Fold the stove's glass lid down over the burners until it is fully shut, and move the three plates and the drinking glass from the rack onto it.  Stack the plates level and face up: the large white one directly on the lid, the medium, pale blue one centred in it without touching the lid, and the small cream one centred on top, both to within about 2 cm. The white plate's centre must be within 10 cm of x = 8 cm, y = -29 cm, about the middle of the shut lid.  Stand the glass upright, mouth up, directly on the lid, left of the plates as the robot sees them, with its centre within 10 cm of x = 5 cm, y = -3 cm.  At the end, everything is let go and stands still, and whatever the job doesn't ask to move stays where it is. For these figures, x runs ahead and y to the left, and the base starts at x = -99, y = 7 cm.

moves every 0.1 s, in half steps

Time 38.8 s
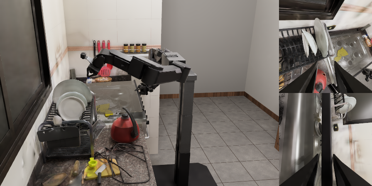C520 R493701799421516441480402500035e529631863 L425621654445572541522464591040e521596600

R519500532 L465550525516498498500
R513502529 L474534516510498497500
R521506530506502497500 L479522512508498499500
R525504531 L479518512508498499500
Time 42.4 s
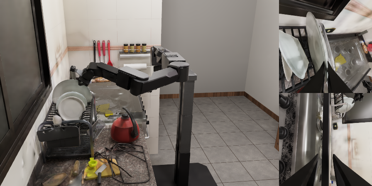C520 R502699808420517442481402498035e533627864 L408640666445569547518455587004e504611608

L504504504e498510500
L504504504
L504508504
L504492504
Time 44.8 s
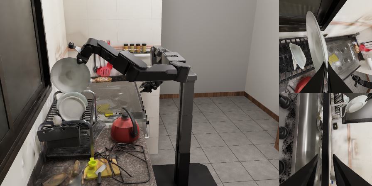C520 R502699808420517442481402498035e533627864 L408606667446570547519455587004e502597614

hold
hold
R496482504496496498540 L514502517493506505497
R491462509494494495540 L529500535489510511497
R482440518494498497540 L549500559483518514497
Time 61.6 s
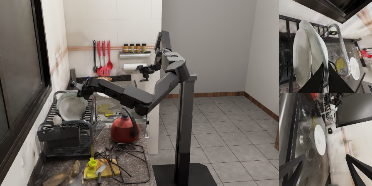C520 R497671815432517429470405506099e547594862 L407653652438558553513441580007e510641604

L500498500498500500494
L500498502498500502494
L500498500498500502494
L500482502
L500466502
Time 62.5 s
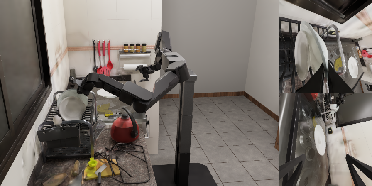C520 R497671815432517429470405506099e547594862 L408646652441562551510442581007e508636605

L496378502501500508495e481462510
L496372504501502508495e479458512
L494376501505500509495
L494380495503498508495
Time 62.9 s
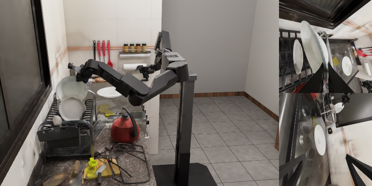C520 R497671815432517429470405506099e547594862 L408626653441562552512442581007e504628607

L497418492501498508495
L496456496503498506495
L498486496
L500490498
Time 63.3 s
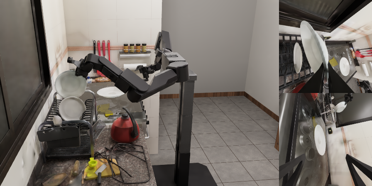C520 R497671815432517429470405506099e547594862 L407620653440560552512442581007e503624607

L500490498
L500490498
L500490498
L500494500
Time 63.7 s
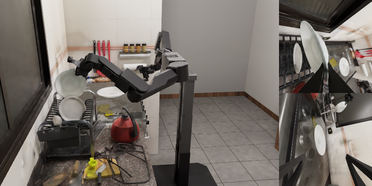C520 R497671815432517429470405506099e547594862 L407619653439560552512442580007e503624607

hold
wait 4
L512498519493506505495
L522498538489510509495
L538500562485516513495
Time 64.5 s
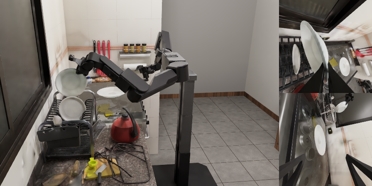C520 R497671815432517429470405506099e547594862 L409617657438558553517444581007e504624607

L545508571481518512495
L547510573479518512495
L546510569481518512495
L546510569481518512495
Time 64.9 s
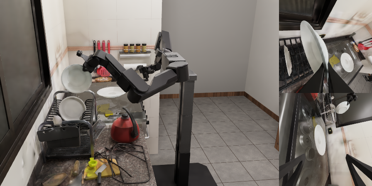C520 R497671815432517429470405506099e547594862 L416617670439559553531456584007e503625608

L546510569481518514495
L534510547487512509495
L533510549485512509495
L537514558483514510495
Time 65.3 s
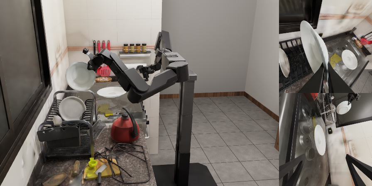C520 R497671815432517429470405506099e547594862 L422617678439559552540466585007e503625608

L545510575481520512495
L546510583478522516495
L545508579478522518495
L540510566483520514495
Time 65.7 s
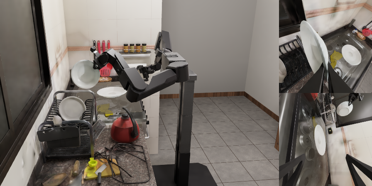C520 R497671815432517429470405506099e547594862 L429619692440560552553481583007e500624611

L538516564480520516495
L536518566478522518495
L535518558481520512495
L534520560481520514495
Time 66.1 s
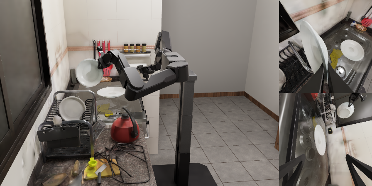C520 R497671815432517429470405506099e547594862 L434622702440561552564497577007e497623614

L533524557478520518495
L529522549483516512495
L531526553483520512495
L529528555478522520495
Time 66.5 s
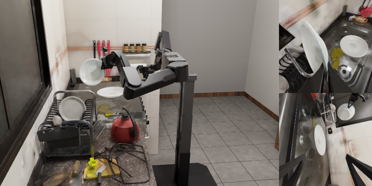C520 R497671815432517429470405506099e547594862 L438626711440561552572514568007e494622617

L524526543483516512495
L528530547483518512495
L525534551478522518495
L522528540483516510495
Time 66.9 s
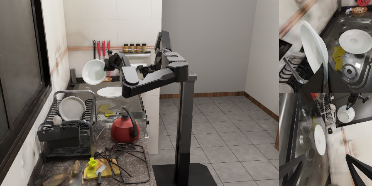C520 R497671815432517429470405506099e547594862 L442632720440561551578529556007e490621622

L526532545483518510495
L524534546478520518495
L529548557474524520495
L534550566474528520495e471506545
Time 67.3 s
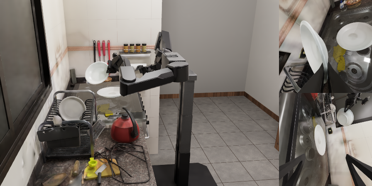C520 R497671815432517429470405506099e547594862 L445638729439561550579546539007e486620628

L530550559472528519495e473508546
L527552557474526518495
L525560555474522516495
L523560554474522516495
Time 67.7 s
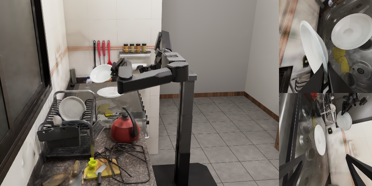C520 R497671815432517429470405506099e547594862 L451647741440562551577563515007e481620638

L521556554474524518495
L515548554474522520495
L511548551474520520495
L511550553474520520495
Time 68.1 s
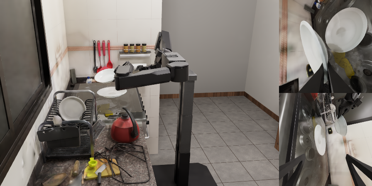C520 R497671815432517429470405506099e547594862 L456656752441562551567573489007e476618650

L511554551474520520495
L509554549476518520495
L503538530483510512495e490508545
L501542528485508509495e492518539
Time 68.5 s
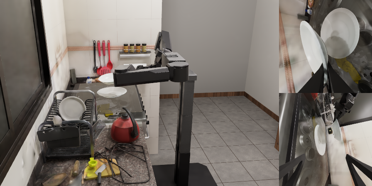C520 R497671815432517429470405506099e547594862 L459664762440562551555578470007e474618662

L499552532487508511495
L504568539485510511495
L509582533487508505495
L500584524494502501495
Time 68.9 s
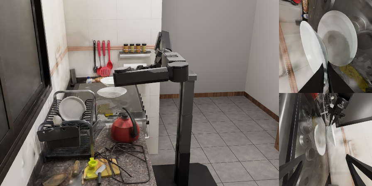C520 R497671815432517429470405506099e547594862 L461674769440561551547579460007e473622671

L490580517496498502495
L491560509
L495548508e503544510
L493544505e503546506
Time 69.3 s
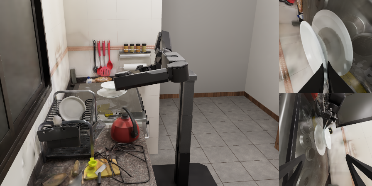C520 R497671815432517429470405506099e547594862 L460684771439562550546579459007e473629675

L493542505
L495536506
L500526502
L496522500
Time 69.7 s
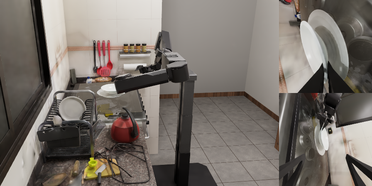C520 R497671815432517429470405506099e547594862 L460689773440562550547578459007e473634676

L496524498
L496528498
L498528498e504532498
L500528498e504534496
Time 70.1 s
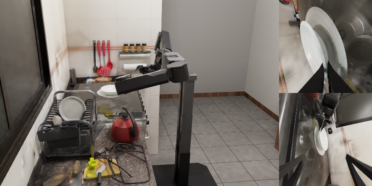C520 R497671815432517429470405506099e547594862 L460692773439562550546579459007e473636676

L500524498
L494514497
L492506495
L492506495
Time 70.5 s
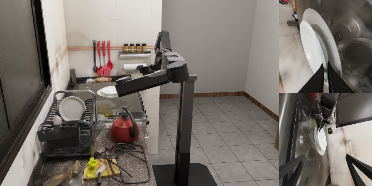C520 R497671815432517429470405506099e547594862 L461694773440562550547578459007e474639676

L494506495
L494506495
L494506495
L494506495
L496506498
L498506498
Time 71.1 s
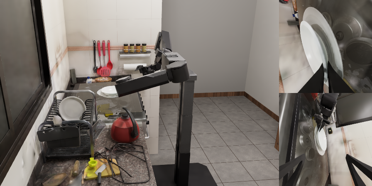C520 R497671815432517429470405506099e547594862 L460694773439562550547578460007e474639676

L500504498
L500504498
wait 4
L498498502500500500514
L496496504500500500512
L498496504500500498510
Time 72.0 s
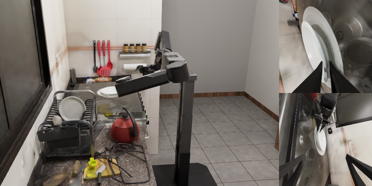C520 R497671815432517429470405506099e547594862 L460694773439562550547579460017e474639676

L496498502
L509486489
L522474478
L537460471
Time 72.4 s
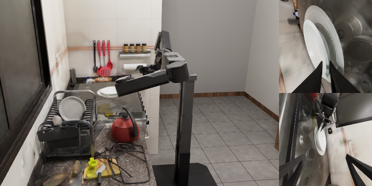C520 R497671815432517429470405506099e547594862 L461691771438562548548578460017e474638674

L543454466
L525444450507496495513e504494440
L506434438513488493513e508496422
L484426420517480490508
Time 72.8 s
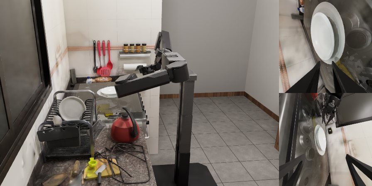C520 R497671815431517429470405506099e547594862 L463680760437562547554578468029e474635662

L482426416517478488500
L476414415517478492500
L476414415517478492500
L476416415517478492500
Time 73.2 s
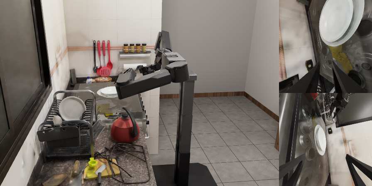C520 R497671815431517429470405506099e547594862 L457665743435563542565575488029e478630645

L476416415519478492500
L474416413519476492500
L474418413517476490500
L472422411517474492500
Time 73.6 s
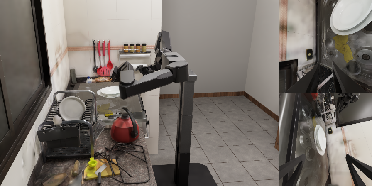C520 R497671815431517429470405506099e547594862 L450650726433564538572569510029e485625630

L469424407519472492500
L476444415517474490500
L475456425515476493500
L480468440513480493500e534474461
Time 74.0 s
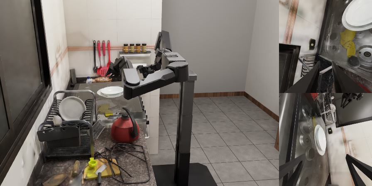C520 R497671815431517429470405506099e547594862 L446640711432565534573561531029e493621618

L476474435515478491500e536474461
L471474425513474491500
L474490435511476489500
L474490437513476489500
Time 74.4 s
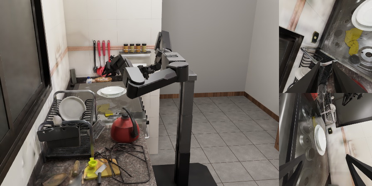C520 R497671815431517429470405506099e547594862 L441635700431566529570553547029e499618612

L474492433517476488500
L478494438513478491500e531490471
L476502433513476489500e531492473
L476508431513474485500
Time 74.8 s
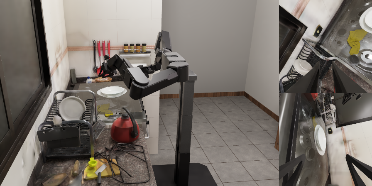C520 R497671815431517429470405506099e547594862 L437634688432569525565542563029e504617607

L478502442513478491500
L478508440513478491500
L480510436517476488500
L481514444513478489500e522498484
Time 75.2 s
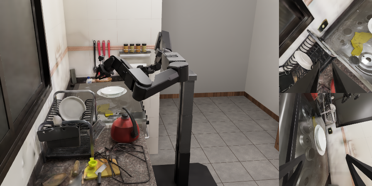C520 R497671815431517429470405506099e547594862 L433634677432570522557531576029e508618604

L478518438513476489500e522498484
L480522436515476485500
L481516444511480489500
L480516438513476489500
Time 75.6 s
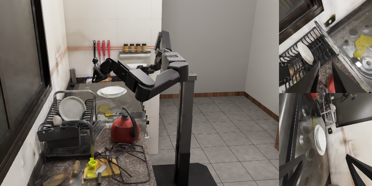C520 R497671815431517429470405506099e547594862 L429636667434573518546520586029e512618601

L478522438517474486500
L483520444513478489500
L480518438513476489500
L480520436517476488500
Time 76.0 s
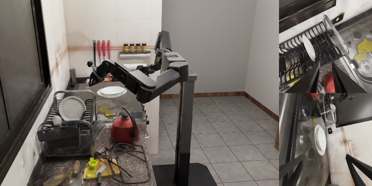C520 R497671815432517429470405506099e547594862 L426639658437576516534508594029e513619600

L483520444513478489500
L482522440513478489500
L483520448515480489500e506496497
L479522442515478487500e506496497
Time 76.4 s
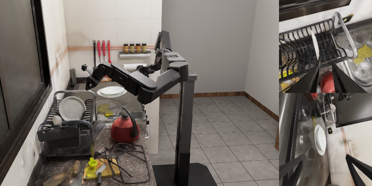C520 R497671815432517429470405506099e547594862 L422642648440579516520496598029e515620599

L490516457505486492500
L486516477504492496500
L485520489502494498500
L483526488504494496500
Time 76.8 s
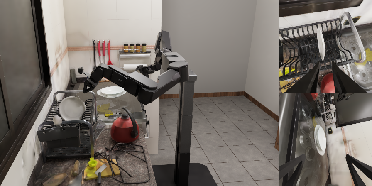C520 R497671815432517429470405506099e547594862 L419643642440579513513493599029e515620599

L486526495502496496500
L490530501503498494500
L490528503
L490526501502500496500
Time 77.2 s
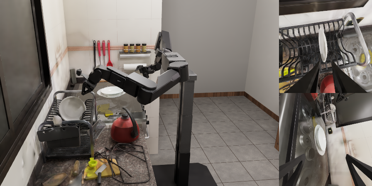C520 R497671815432517429470405506099e547594862 L417645641441579513510492599029e514621600

L490526501503498494500
L492526503503498494500
L495520506
L499518506
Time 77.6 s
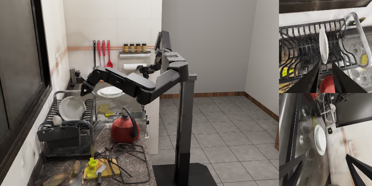C520 R497671815432517429470405506099e547594862 L416647640441580512509491599029e513621600

L499516506
L499516506
L499516506
L501516506
L502512504
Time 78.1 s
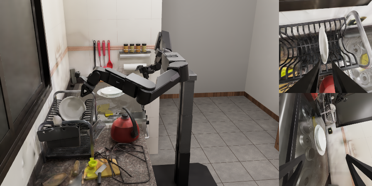C520 R497671815432517429470405506099e547594862 L416648641442581513509491599029e513622600

L500506502
L500504502
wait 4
L489514505500502500500
L481526508500504500500
